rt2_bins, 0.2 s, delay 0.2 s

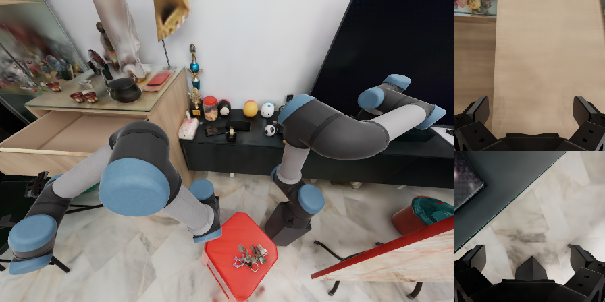R 331 -519 755, 2 -1 -100, -66 -75 -1, 85. L -65 802 766, 89 45 11, -12 -1 99, 85. Camera -328 115 1277, 68 4 -73, 8 -100 1

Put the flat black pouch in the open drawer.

0 128 126 128 128 128 128 0 126 128 128 128 128 128 0
